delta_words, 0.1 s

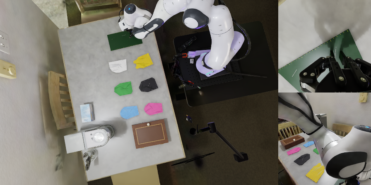R -52 1393 611, 0 100 -1, 94 0 -33, 22. Camera 1414, 0 99 10, 100 0 0

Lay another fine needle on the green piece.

R right 2 down 12 away 2 tipaway 0 close 1
